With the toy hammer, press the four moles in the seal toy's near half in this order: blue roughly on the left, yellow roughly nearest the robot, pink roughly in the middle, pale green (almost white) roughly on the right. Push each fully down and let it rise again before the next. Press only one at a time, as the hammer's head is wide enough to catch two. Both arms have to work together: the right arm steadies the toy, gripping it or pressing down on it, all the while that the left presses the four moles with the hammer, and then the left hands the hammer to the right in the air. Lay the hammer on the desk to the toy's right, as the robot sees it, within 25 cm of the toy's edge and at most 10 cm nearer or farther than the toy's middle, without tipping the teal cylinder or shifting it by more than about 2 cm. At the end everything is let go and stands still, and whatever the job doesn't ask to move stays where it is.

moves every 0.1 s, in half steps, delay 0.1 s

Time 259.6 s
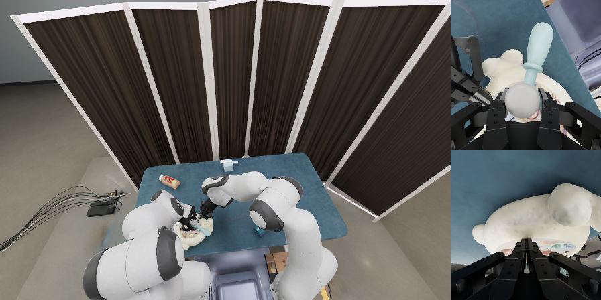C546 R449772368438570465549500413001e538644326 L446763352544590492472505404035e440623275

R498512502 L526512503
R498512502 L514508503
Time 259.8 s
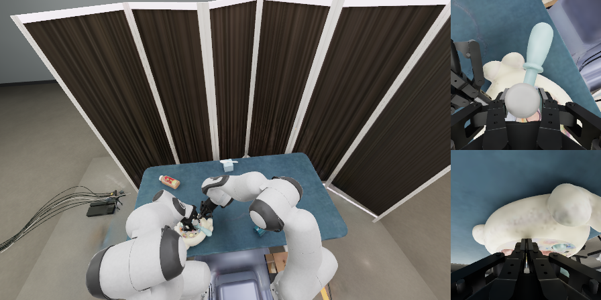C546 R449772368438570465549500413001e538644326 L449764352544590493473506404035e442623276

R498512502 L504510502
R498512502 L500514502
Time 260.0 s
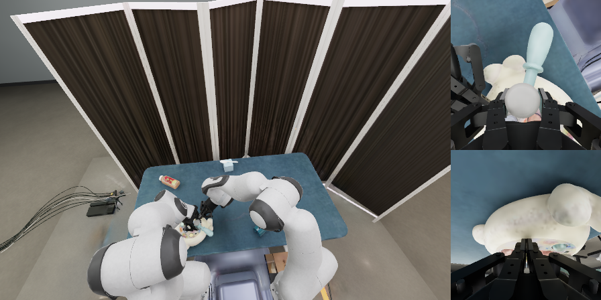C546 R449772368438570465549500413001e538644326 L450764352544590493473506404035e442623277

R498512502 L500518502
R498512502 L500514502
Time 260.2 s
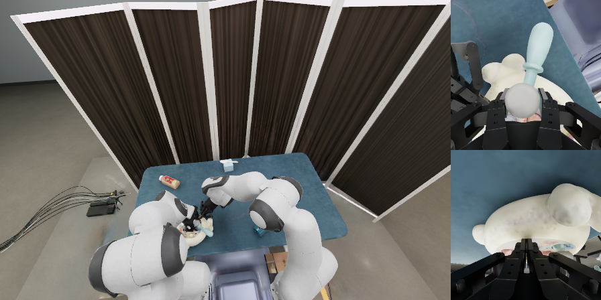C546 R449772368438570465549500413001e538644326 L450766352544590493473505404035e442623278

R498512502 L500510504
R498512502 L500508502
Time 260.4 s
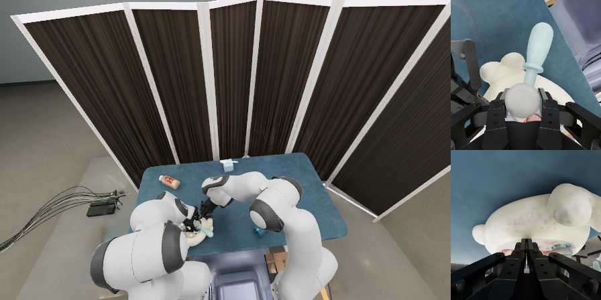C546 R449772368438570465549500413001e538644326 L450767352544590493473506404035e442623280

R498512502 L502510502
R498512502 L502508502
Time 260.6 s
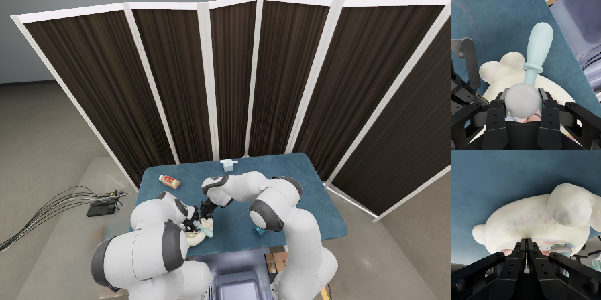C546 R449772368438570465549500413001e538644326 L450768352544590493473506404035e442623281

R498512502 L500508502
R498512502 L500508502
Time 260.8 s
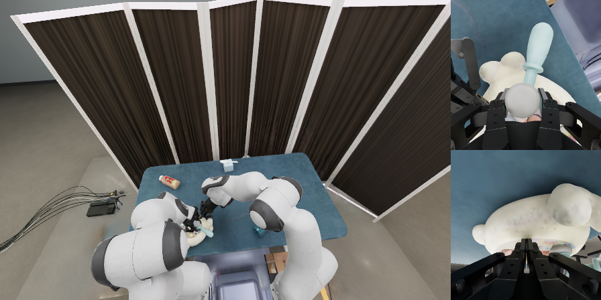C546 R449772368438570465549500413001e538644326 L450768352544590493473506404035e442623281

R498512502 L500508502
R498512502 L500508502
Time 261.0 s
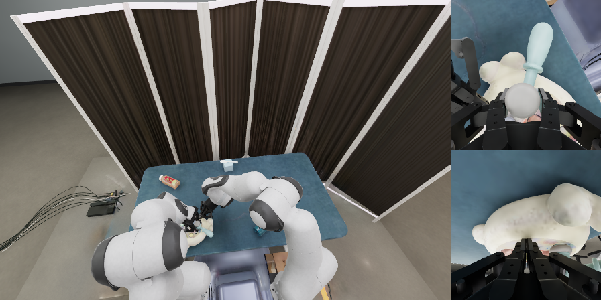C546 R449772368438570465549500413001e538644326 L450768352544590493473506404035e442623281

R498512502 L500508502
R498512502 L500508502
R498512502 L500508502
R498512502 L500508502
R498512502 L500508502
R498512502 L500496502
R498512502 L500484502
R498512502 L498480502
R498512502 L496482502
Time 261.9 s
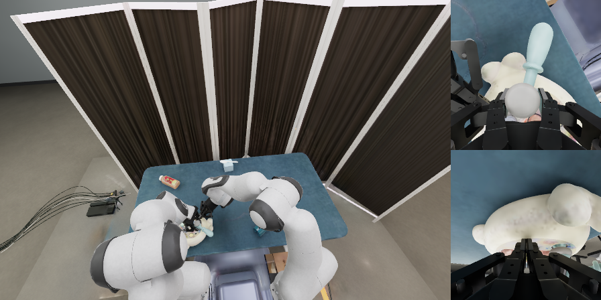C546 R449772368438570465549500413001e538644326 L450766353544590493473506404035e442623279

R505488507500502500499 L491486507500494504490
R515466512502504498499 L489480513501486508490
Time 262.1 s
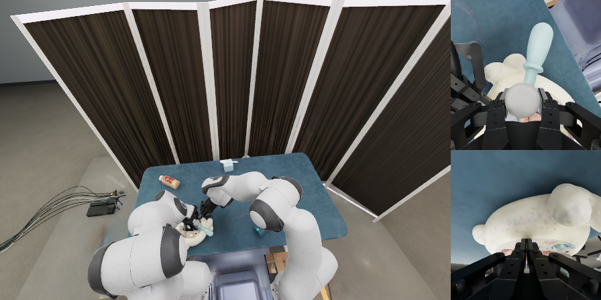C546 R449772368438570465549500413001e538644326 L450765353544590493473506404035e442623277

R526434517505522490540 L482476520503480512490
R535416516508540483540 L476482520502476514490
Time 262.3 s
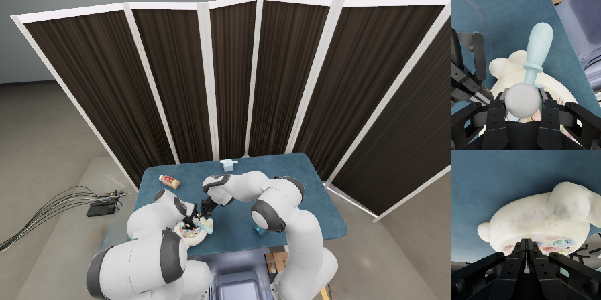C546 R450770369438571466548500412001e539642325 L449763354542591496478505403035e442623275

R533412508508546479540 L474488521501476514490
R531416507506546479540 L475488524501476514490
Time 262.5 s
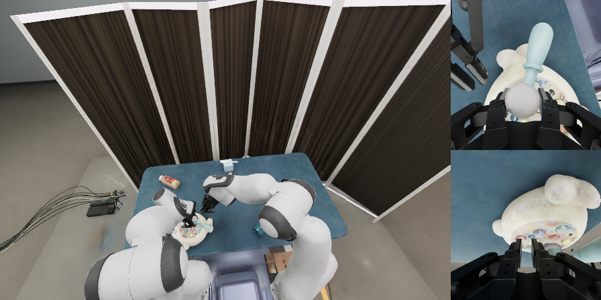C546 R455758372438576481530500404018e544634314 L445760357536593501489505401035e443624270

R528444487502540480537 L475488524501476514490
R522468462502536482528 L475488524501476514490
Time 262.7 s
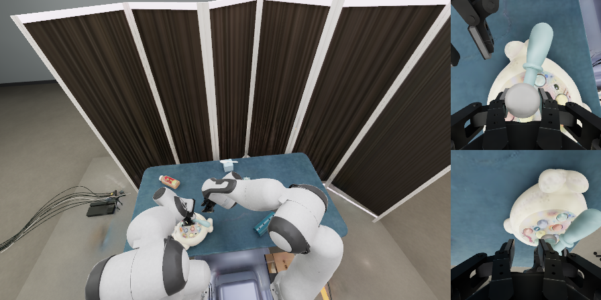C546 R457750373442581492513500401036e549629305 L443759360531595504498505400035e445624269

R511502449501528486519 L480490520499480512490
R500512462501522490510 L480490520497482512490
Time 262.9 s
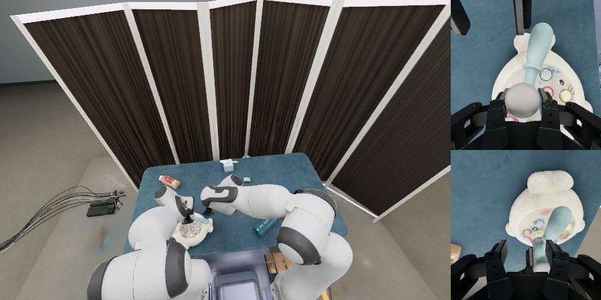C546 R459748368446584500501500400054e551627299 L440758362526596507506505400035e446624269

R499512486498510496500 L482492516497484510490
R502504502 L484494514499486508490
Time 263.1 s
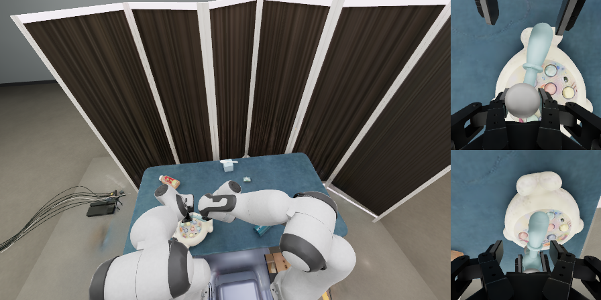C546 R459749364448586503494500400060e551627297 L438756364522597507513505401035e447624269

R500498504 L489496511499490506490
L491498511499492506490
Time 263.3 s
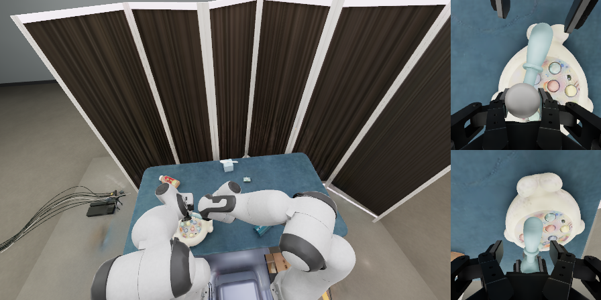C546 R460749365449586504493500400060e551627297 L437756365519598508518505402035e448624269

L497498508
hold
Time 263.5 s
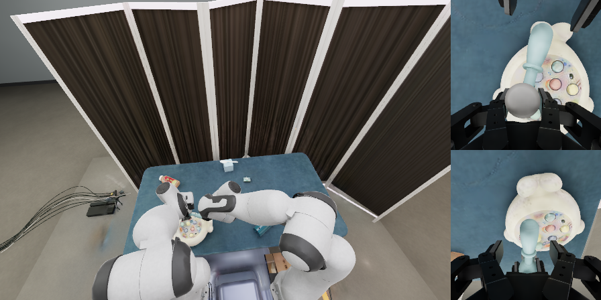C546 R460749365449586503493500400060e551627297 L436755366517598508520505402035e448624269

hold
hold
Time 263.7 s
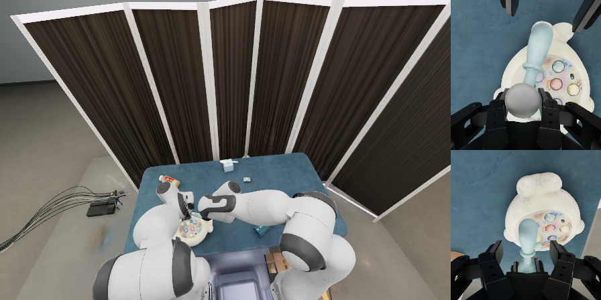C546 R459749364449586503494500400060e551627297 L436755366516598508520505402035e449624269

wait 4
R492516501
R484530500
R476542501
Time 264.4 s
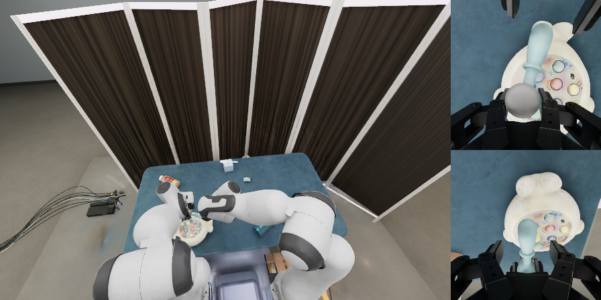C546 R459750364449586503494500400060e551627298 L436755366516598508520505402035e449624270

R474542501
R480528500502500502494
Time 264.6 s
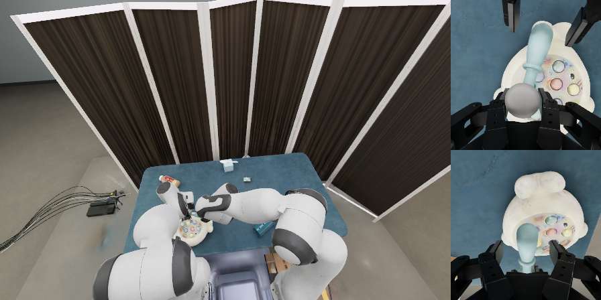C546 R456756364449586503494499400060e546629302 L436755366516598508520505402035e449624270

R488520501502500502494
R496508502502500502460
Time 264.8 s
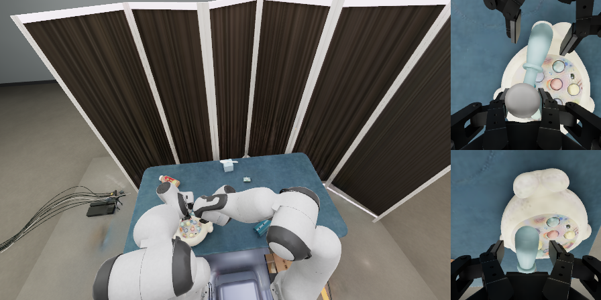C546 R454759364449586503494500400056e544631304 L436755366516598508520505402035e449624270

R498502502500500502460
R500500502500500500460
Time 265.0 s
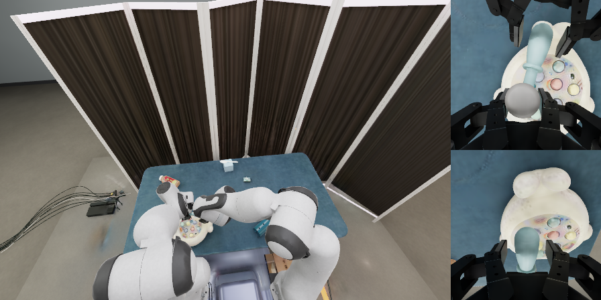C546 R454759364448586503494500400050e543631305 L436755366517598508520505402035e449624270

R500500500500500500470
R500500498500500500479
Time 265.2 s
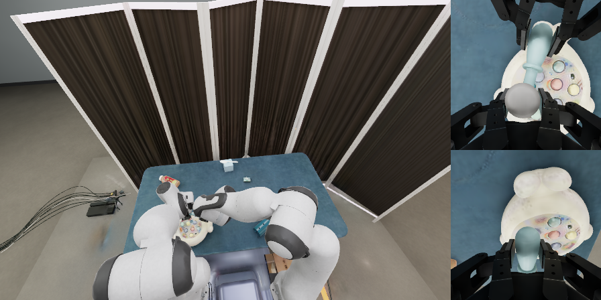C546 R454759365448585503494500400031e543631305 L436755366517598508520505402035e448624270

R500500500500500500482
R500500500502500500482
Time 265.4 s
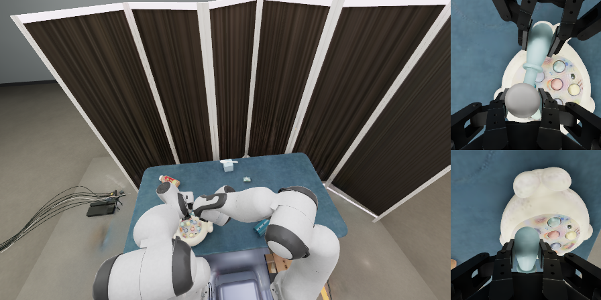C546 R454759364448585503494500400028e543631305 L436755366517598508520505402035e448624270

R500500500502500500482 L500500498500500500540
L500500498500500500540
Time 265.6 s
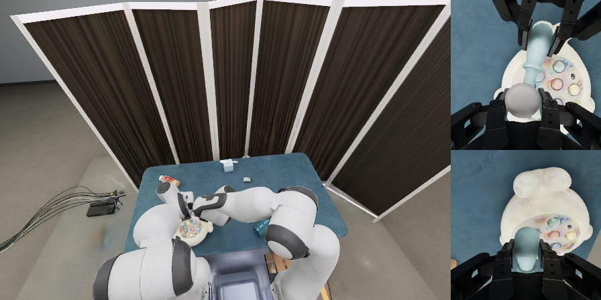C546 R454759364448585503494500400028e543631305 L436755366517598508520505402035e448624270

L500500498500500500540
L498498500500500500540
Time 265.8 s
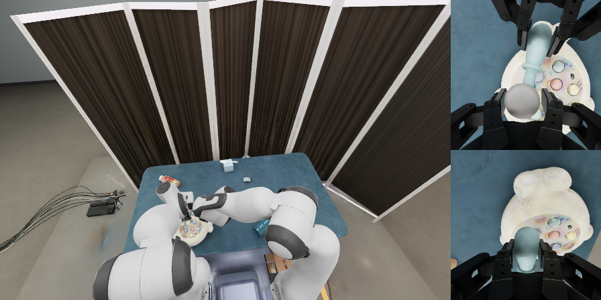C546 R454759364448585503494500400028e543631305 L436755366517598508520505402050e448624270

R516500500 L496480498500500500530
R530500497 L492460497500500500521
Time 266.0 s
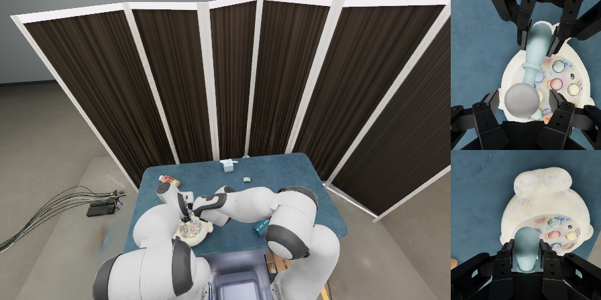C546 R454759365448585503494500400028e543631305 L436755366517598508520505402064e448624270

R555498496 L481434490500500500512
R563494495 L473424485
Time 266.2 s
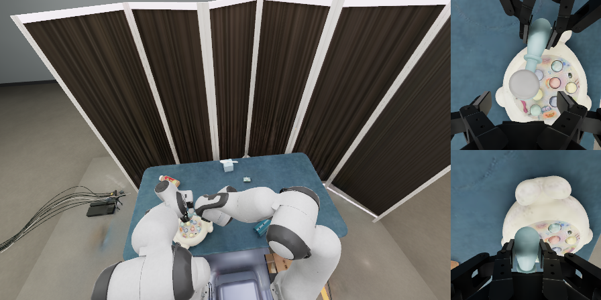C546 R458760365448586504494501400028e545630304 L435750366517598509520505402084e450625264

R579496494 L453428471
R589498493 L436438461
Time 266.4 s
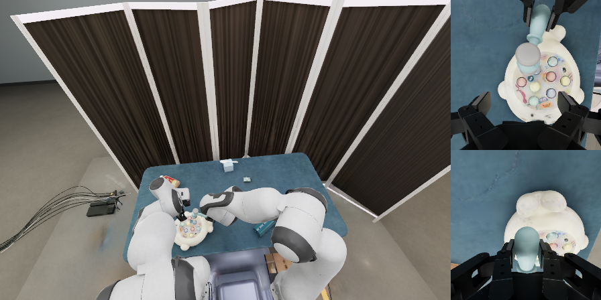C546 R465760364448586504494501400028e548629301 L432742364517598509520505402085e452627257

R601498493498500500490 L432456457
R603496493 L442464462
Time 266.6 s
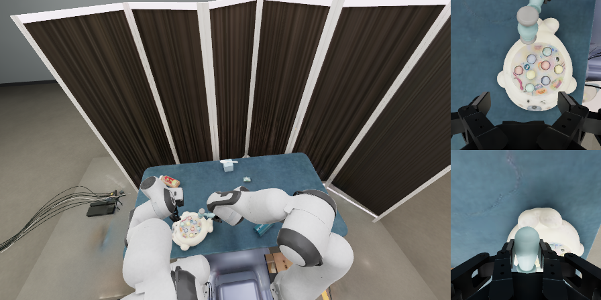C546 R473760364448586504494501400028e551627299 L427737361517598509520505402085e454628252

R603496493 L462478476
R603496493498498500490 L470484483
